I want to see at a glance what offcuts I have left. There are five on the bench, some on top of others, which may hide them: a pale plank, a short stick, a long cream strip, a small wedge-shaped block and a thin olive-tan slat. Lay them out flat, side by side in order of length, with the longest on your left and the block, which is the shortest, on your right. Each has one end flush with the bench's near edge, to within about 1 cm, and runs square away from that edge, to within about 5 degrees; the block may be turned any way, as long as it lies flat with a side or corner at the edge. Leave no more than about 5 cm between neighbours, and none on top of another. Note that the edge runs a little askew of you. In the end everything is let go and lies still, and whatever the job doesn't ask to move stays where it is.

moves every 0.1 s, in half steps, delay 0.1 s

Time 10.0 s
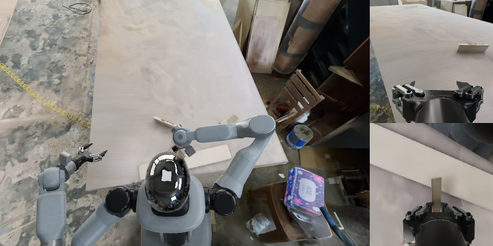C562 R500787355490599514418500443022e594687342 L389767354534559573591499458101e385726212

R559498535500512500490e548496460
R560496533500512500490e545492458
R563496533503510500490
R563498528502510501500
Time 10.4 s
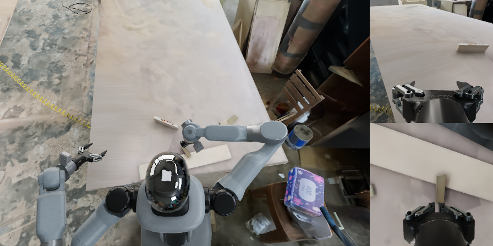C562 R513787362492599515414500449005e604688334 L389767354534559573591499458101e385726212

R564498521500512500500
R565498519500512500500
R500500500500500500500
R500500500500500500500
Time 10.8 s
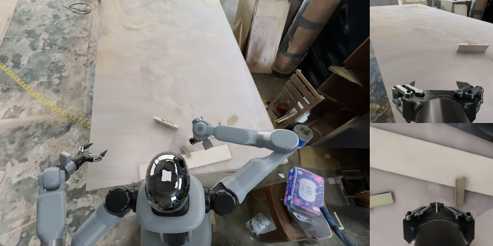C562 R522787365493599515411500455005e612690327 L389767354534559573591499458101e385726212

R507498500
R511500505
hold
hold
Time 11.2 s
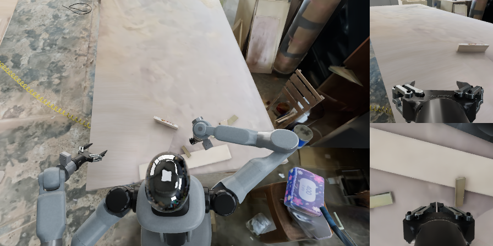C562 R523787364492599515411500454005e610690328 L389767354534559573591499458101e385726212

R480502493493498500540
R460504484485496497540
R456504486485494497532
R463502490487496498513
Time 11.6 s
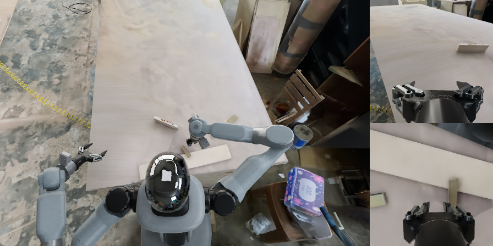C562 R517788361494600506412498452044e605687333 L389767354534559573591499458101e385726212

R469502492488498499500e460478528
R482502497e474480516
R488500499497498498500
R485500497496498499500
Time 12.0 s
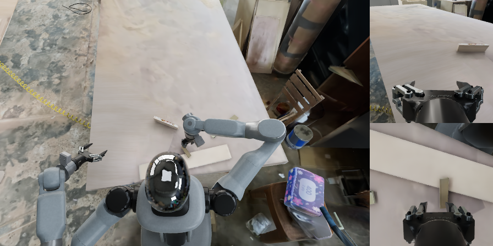C562 R512788360495600500413495451047e599684338 L389767354534559573591499458101e385726212

R483500496496498499500
R487500498
R490500497496498499500
R490500497
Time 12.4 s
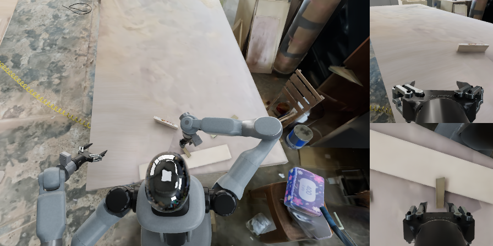C562 R510788359495600497414495450047e595683340 L389767354534559573591499458101e385726212

R488502499497500500500
R488502496496500499500e483486507
R490500497e484486506
hold
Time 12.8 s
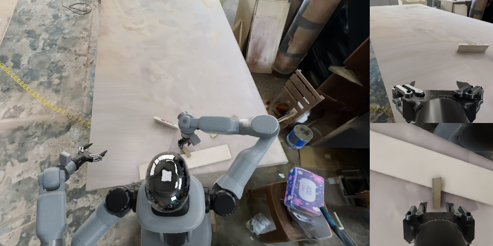C562 R508789358496600495414494449047e593682341 L389767354534559573591499458101e385726212

hold
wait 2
R498508499
R498516499
R500514497
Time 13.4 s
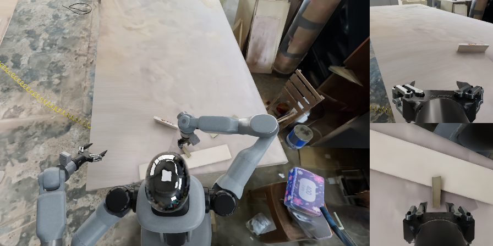C562 R508790358496600495414494450047e592682342 L389767354534559573591499458101e385726212

R500514497
R498514499
R500514497
R500512497
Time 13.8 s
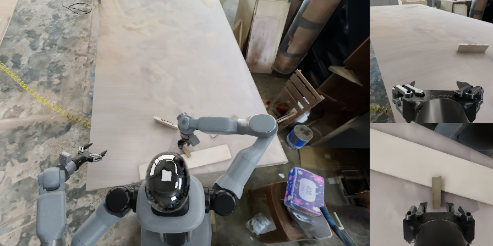C562 R508792358496600495414494450047e592683343 L389767354534559573591499458101e385726212

R500514497e494494501
R500514497e493492503
R502506501
R500504503502498501487
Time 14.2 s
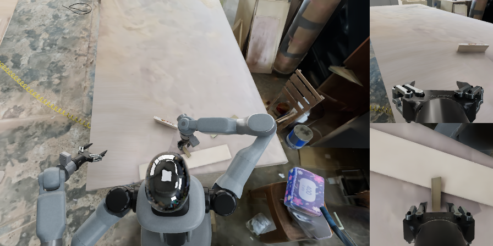C562 R508794358496600494414494450047e591683343 L389767354534559573591499458101e385726212

R500506503502498501487
R500504497500500500464
R499502494498500499470e494492501
R501502496498500499481e496492499
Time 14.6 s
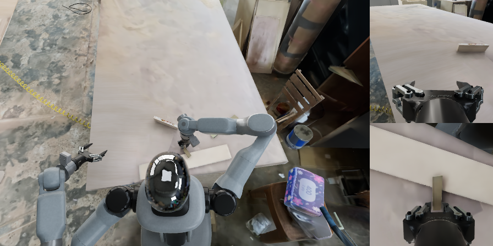C562 R507795358496600495414494449022e591683343 L389767354534559573591499458101e385726212

R501502496500500500486
R500502497500500500486
R500502497500500500486
hold
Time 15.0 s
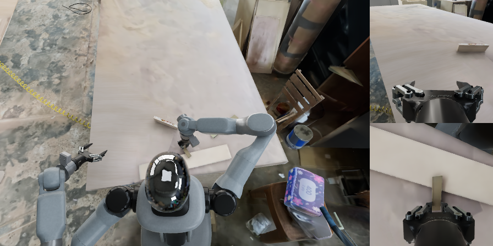C562 R507795358496600496414494450022e592682342 L389767354534559573591499458101e385726212

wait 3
R509480501
R518460506503500502490
R540460523511502505490
R552472530517502507490
R560484526516504509490
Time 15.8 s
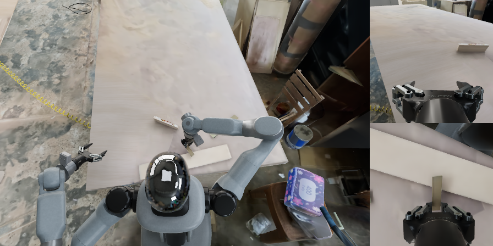C562 R515789361493600501414495450022e600682335 L389767354534559573591499458101e385726212

R562488520514504508490e573510429
R566492518515504506490e566508424
R567492516515504506490
R566494510513506507490
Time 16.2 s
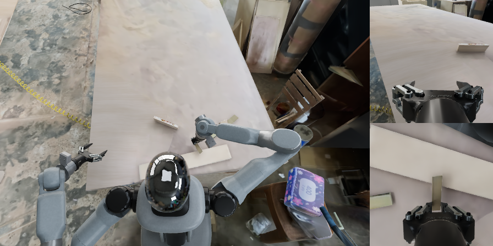C562 R528788365488599512413496451022e614685320 L389767354534559573591499458101e385726212

R567494509513508507490
R567494506514508505490
R569492503512508504490
R568492497509508501490e519472415
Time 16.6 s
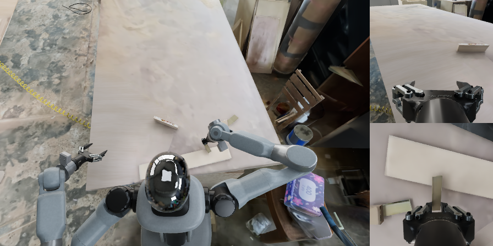C562 R542788366485597521411496455022e624687303 L389767354534559573591499458101e385726212

R571492497507510500490e512470418
R570492496507510500490
R569492493506512499490
R566492486503512500490e497466429
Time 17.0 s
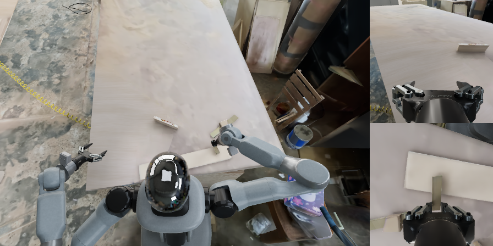C562 R556788363487596525408498462022e626683287 L389767354534559573591499458101e385726212

R568490484501512498490e490460431
R570490481501514496490
R567492479500514497490
R561492473497514498490e468434455
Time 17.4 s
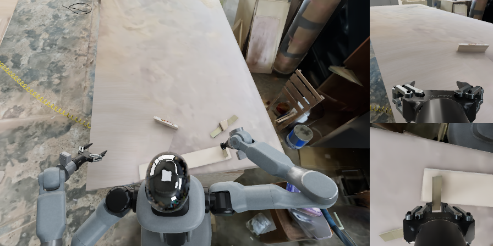C562 R569787358490596525405498470022e624675275 L389767354534559573591499458101e385726212

R564492472496514495490e453414466
R566498469496514492490
R560502464493514495490
R534500480497508498490e460444498
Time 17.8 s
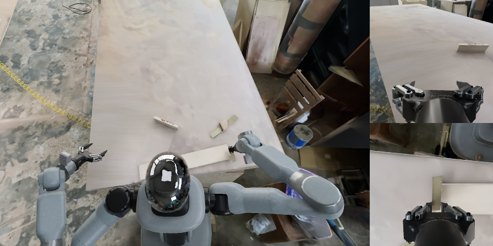C562 R581787350496598521402500479022e617664269 L389767354534559573591499458101e385726212

R529504487497508498490e455438515
R535512478495508497490
R534514480497508498490
R520506492e465460522
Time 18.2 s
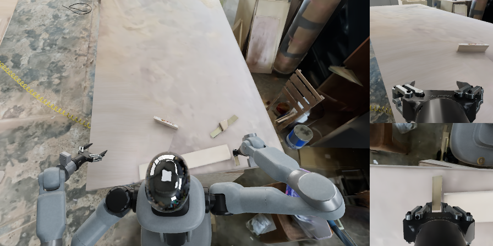C562 R586789346498598518401501484022e611655270 L389767354534559573591499458101e385726212

R513508499500502500490e459454537
R513516495498502496490
R511516498
R507512497e484486526
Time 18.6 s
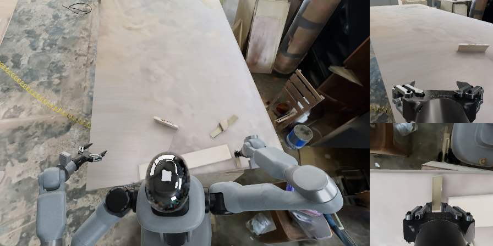C562 R588791345499598518401502486022e606650274 L389767354534559573591499458101e385726212

R506510499500502500490e479480529
R507510497
R502510501
R502508504
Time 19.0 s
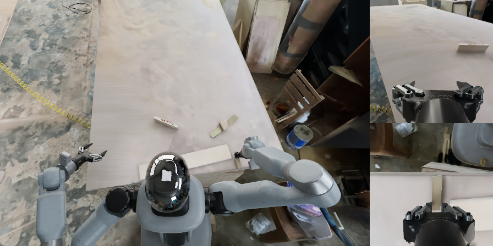C562 R589794345499598518401502487022e604649278 L389767354534559573591499458101e385726212

R501508506e492496521
R501506506e492492519
R502502504
R504498505
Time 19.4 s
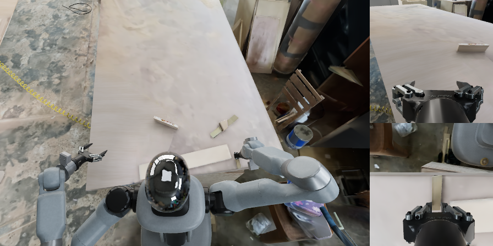C562 R589795345499598518401502487022e604648280 L389767354534559573591499458101e385726212

R504498505
R504498505
R502500504
R502500504
R502498504
R502498504500500500514
R502498504500500500514
R502500504500500500511
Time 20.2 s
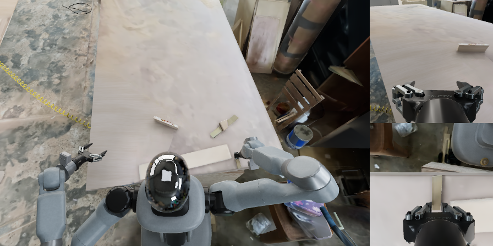C562 R589795345499598518401502487031e604648280 L389767354534559573591499458101e385726212

hold
hold
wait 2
R498476503500502500500
R498454506500504500500
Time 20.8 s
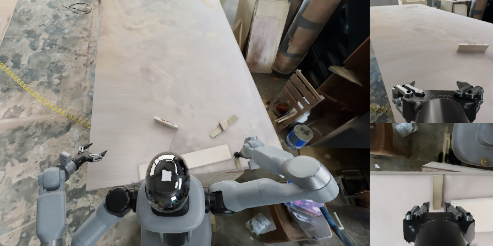C562 R589794345499599517401501488034e602647281 L389767354534559573591499458101e385726212

R494452533503516500540
R487464552503530500540e456468537
R487478562502532497540e452472567
R490492562501534496523
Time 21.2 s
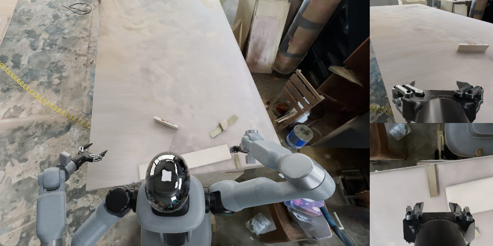C562 R586786354502598519400501507076e596642284 L389767354534559573591499458101e385726212

R487498560500534497512
R487498562500534497500
R486500564501534498500
R488500565501534498500
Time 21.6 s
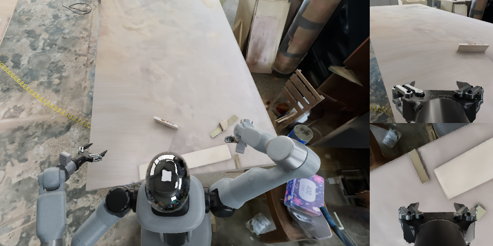C562 R583786366507598517406501533088e588641299 L389767354534559573591499458101e385726212

R488500565500534497500
R487498567500534497500
R487498567501536498500
R488498565501536498500
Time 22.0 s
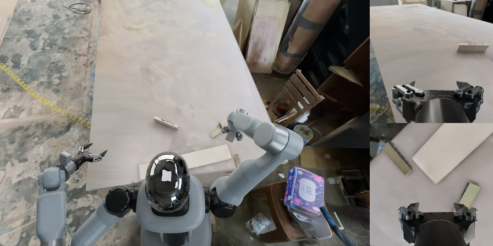C562 R579785379512598514418502558088e580642312 L389767354534559573591499458101e385726212

R488498565500534497500
R488498565501534496500
R493498544502520497500e496518529
R493500534501516498500e508520523
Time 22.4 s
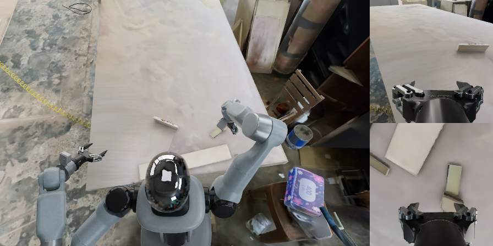C562 R576785390516598511433503574088e574645322 L389767354534559573591499458101e385726212

R491504533500522500500
R489502539500520500500
R497500525500510500500
R499502519501508498500
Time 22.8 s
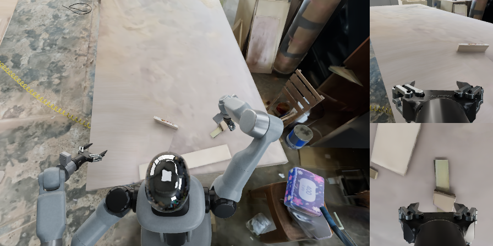C562 R575786396517598509443503582088e574649326 L389767354534559573591499458101e385726212

R498504516501510498500
R496504517500510500500e511518515
R497504515500508500500e516518512
R495504514500506500500
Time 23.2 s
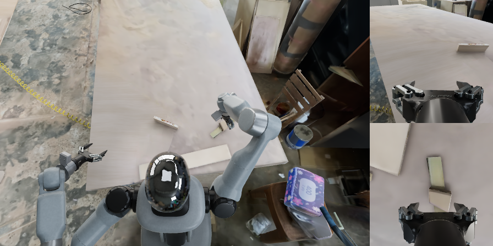C562 R574786399518598508448503586088e574651329 L389767354534559573591499458101e385726212

R498502506
R501504506500504500500
R499508504
R499508504498504499500
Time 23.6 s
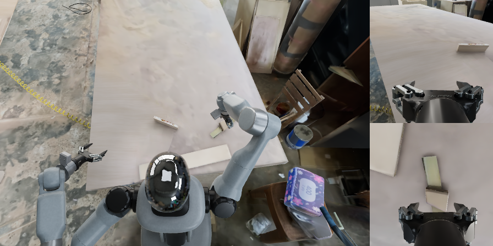C562 R574787400518598507451503587088e575652330 L389767354534559573591499458101e385726212

R499506504
R499504504e510508503
Re513506499
hold
